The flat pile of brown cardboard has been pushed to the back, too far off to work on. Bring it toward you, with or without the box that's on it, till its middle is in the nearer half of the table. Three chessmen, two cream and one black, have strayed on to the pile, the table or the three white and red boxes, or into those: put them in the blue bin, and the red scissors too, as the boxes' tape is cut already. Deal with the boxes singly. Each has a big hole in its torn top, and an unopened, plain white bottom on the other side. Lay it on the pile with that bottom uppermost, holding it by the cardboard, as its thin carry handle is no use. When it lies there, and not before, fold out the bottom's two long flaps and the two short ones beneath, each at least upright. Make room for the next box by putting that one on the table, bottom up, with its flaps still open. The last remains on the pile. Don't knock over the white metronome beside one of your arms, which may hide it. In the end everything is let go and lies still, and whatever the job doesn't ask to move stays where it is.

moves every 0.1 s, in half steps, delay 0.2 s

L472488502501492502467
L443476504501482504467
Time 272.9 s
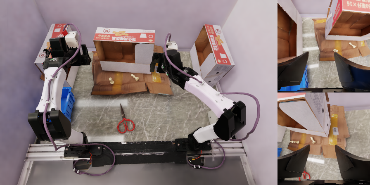C560 R536672395479548585597520513083 L436666393516553583598484491084

L427468506502478507476
L408454508503470509500
L405444512507470511500
L410444509505472510500
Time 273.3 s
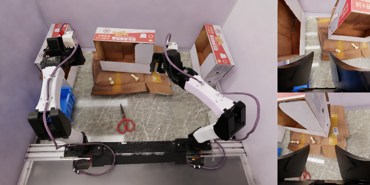C560 R536672395479548585597520513083 L430666393510555583599485498051

L405446510505470510500
L403450509505470512500
L408454506505472512500
L406454508505470512500
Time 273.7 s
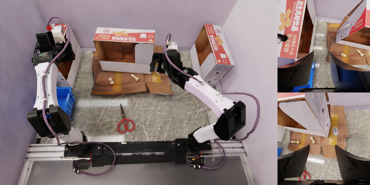C560 R536672395479548585597520513083 L417660395496554584599489511051

L406454508505472510500
L409454511505472510500
L429464506504478507500
L441468503504482507500
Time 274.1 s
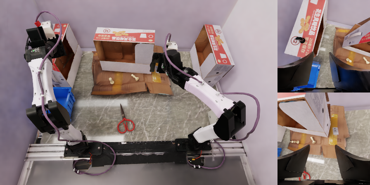C560 R536672395479548585597520513083 L405656397483553583597493524051

L449472502504484507500
L449468504504484507500
L451468504507486506500
L457470504507488506500
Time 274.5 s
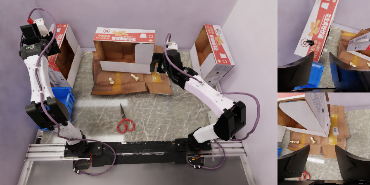C560 R536672395479548585597520513083 L398654398476553581595496531051

L462472503505488506500
L463470504507490506500
L463470504507490506500
L465472500507490504500
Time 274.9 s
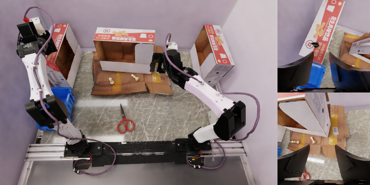C560 R536672395479548585597520513083 L393653399472553580594497535051

L466472501507490504500
L472472502507492504500
L479474500505494504500
L483474501505494504500
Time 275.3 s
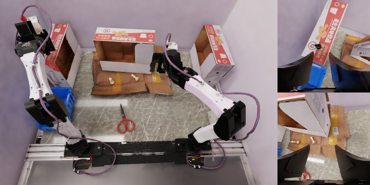C560 R536672395479548585597520513083 L390653399469552580593498537051

L484474499505494504500
L484476499505494504500
L485476500505496504500
L487478500505496504500
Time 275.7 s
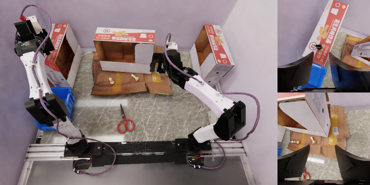C560 R536672395479548585597520513083 L390652400468552579592498538051

L490486499
L494496498
hold
hold
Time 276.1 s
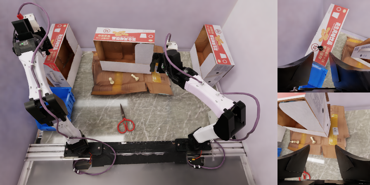C560 R536672395479548585597520513083 L388650400466550580592499540051

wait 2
L495522509502500499494
L491538516502500499494
L488552519
L491544516
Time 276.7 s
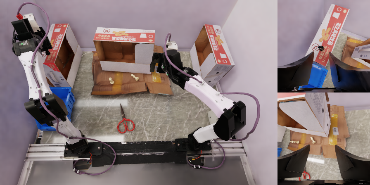C560 R536672395479548585597520513083 L387650400466550580592499540048

L492528519
L492520519
L492524519
L495528517
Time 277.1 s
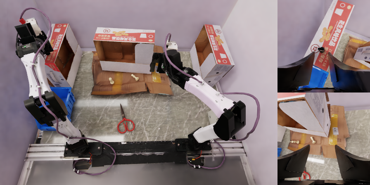C560 R536672395479548585597520513083 L386656402465550579591499541046

L495530517
L495532517
L495534515
L495534515
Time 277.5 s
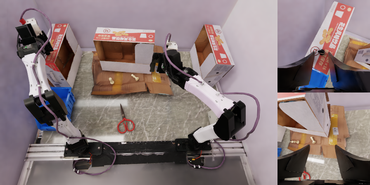C560 R536672395479548585597520513083 L385658404465549580591499541046

L498530514
L499524510
L500522506
L501520504498502499460
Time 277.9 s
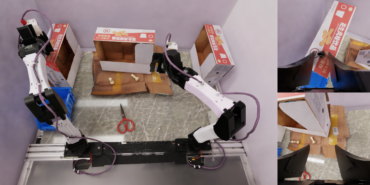C560 R536672395479548585597520513083 L384660405465549580591499541046

L501520502498502499460
L501518502498500499467
L504516501496502499478
L505514497495502496478
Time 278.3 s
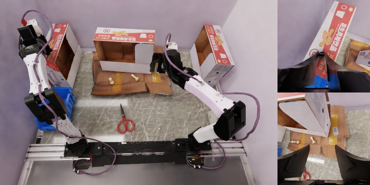C560 R536672395479548585597520513083 L384661406464548580591499541023

L506514495495502496478
L506514495495500496490
L506514495495500496490
L506514495495502496490
L506514495
L506514495
L506514495
L506514495
L506514495
L505514497
L505512497
L503512497
L503512497
L503512497
L503510497
L502510499
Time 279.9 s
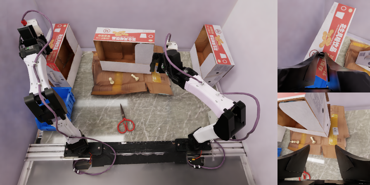C560 R536672395479548585597520513083 L383661406465547581591498541023

L502510499
L502510499
L502510499
L502510499
L502510499
L502510499
L502510499
L502510499
L508464488
L511420476
L515412450490502499490
L508410431489504503490
L505432418492508506490
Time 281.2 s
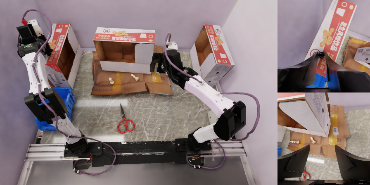C560 R536672395479548585597520513083 L386660404469554578592497539023

L500450416493512508490
L500462416495514511490
L500456437500512513490
L499470439498514514490
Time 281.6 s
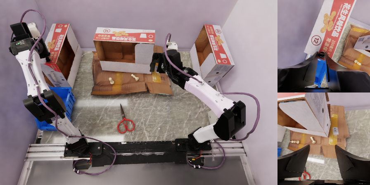C560 R536672395479548585597520513083 L388661392476567570593496536023

L497488439492514512490
L496496434490518512490
L496488436494520513490
L497484441498522514490
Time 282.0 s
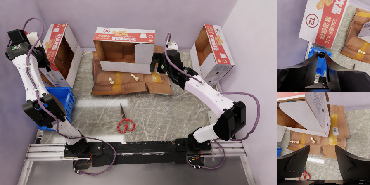C560 R536672395479548585597520513083 L390667380484577561595496531023

L497486445497522516490
L497494447497522516490
L494500450495522515490
L491502453495522515490
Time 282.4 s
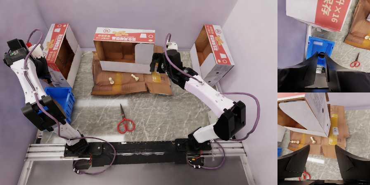C560 R536672395479548585597520513083 L392675368493586550597495523023

L488504457495524515490
L487510459495524515490
L487512461495524515490
L486516463494524515490
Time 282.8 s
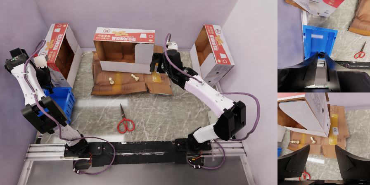C560 R536672395479548585597520513083 L395684356501593537599493515023

L481520465493524517490
L479522467493522517490
L472532481500518521490
L465540498510512524490
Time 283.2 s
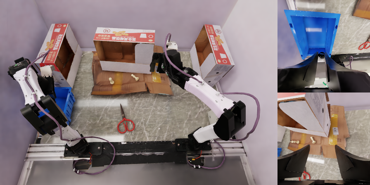C560 R536672395479548585597520513083 L398693347511596524599488506023

L461550513517508528490
L452554528523506530490
L444550540526504533490
L438542546528502533490
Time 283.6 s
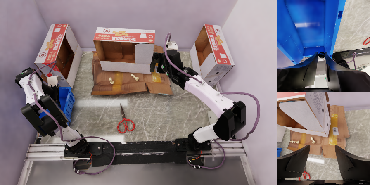C560 R536672395479548585597520513083 L402705339517598515598483502023

L437522550528502533490
L437514552526502533490
L439510551524502532490
L443512546521502529490
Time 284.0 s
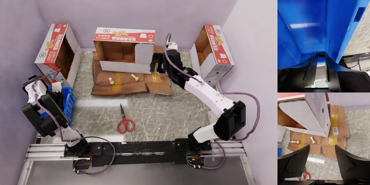C560 R536672395479548585597520513083 L402716339516597516599484502023

L446504542519502527490
L446500542519502527490
L446498542519502527490
L448500541517502526490
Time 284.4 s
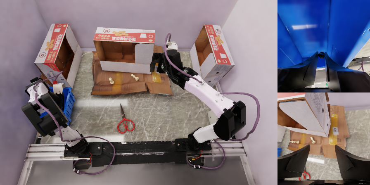C560 R536672395479548585597520513083 L401720339514597518599486502023

L448498541517502526490
L448498541518502524490
L449498539516502523490
L449494539516502523490
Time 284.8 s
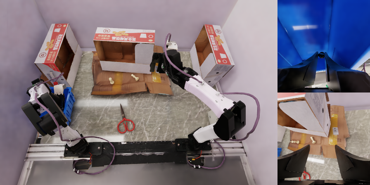C560 R536672395479548585597520513083 L401723340513597519599487502023

L449488539516502523490
L449484539516502523490
L451484538516502523514
L452482536516502523513
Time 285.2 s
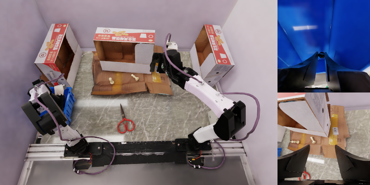C560 R536672395479548585597520513083 L401725340513597519599487501023

L452482536514502523512
L455482533515502521500
L462482529513502519500
L472482525511500514500
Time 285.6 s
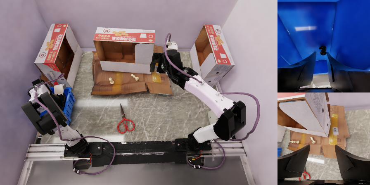C560 R536672395479548585597520513083 L399725341509597521600490501035

L479482521508500509500
L487484515507500506500
L493488510505500504500
L501494502
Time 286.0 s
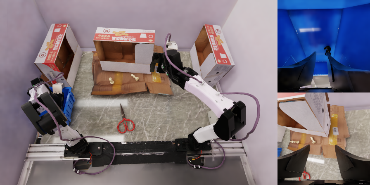C560 R536672395479548585597520513083 L395725344504597524600496500035

L504496499
L504496499
L505498497
L505500497
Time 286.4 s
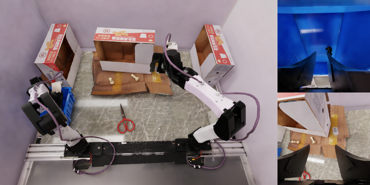C560 R536672395479548585597520513083 L394724345502597526600498500035

L505502497
L505502497
L505502497
L505502497
L505502497
L505502497
L502502499
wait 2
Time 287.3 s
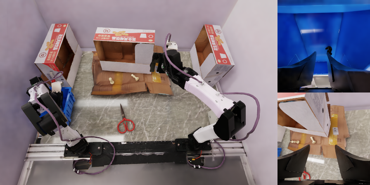C560 R536672395479548585597520513083 L394723345502597526600498500035

L502458499
L502412501
L499370502
L499348504
L535372500501504496510
L569402499500506492510
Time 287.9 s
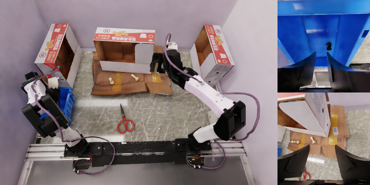C560 R536672395479548585597520513083 L393711346501596528600500500035

L596444507501508488508
L605464520505508489500
L599476531511508491500
L593486540513506491500
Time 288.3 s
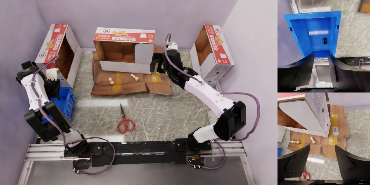C560 R536672395479548585597520513083 L400695348501595530600500495045

L591494546513504491500
L590502549513504491500
L586508555512504493500
L583510558514502494500
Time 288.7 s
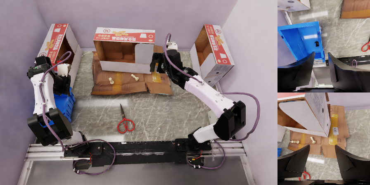C560 R536672395479548585597520513083 L414691353505593535599499489045

L581510559516502496500
L577512562516502496500
L575514564515502498500
L572516567515500498500
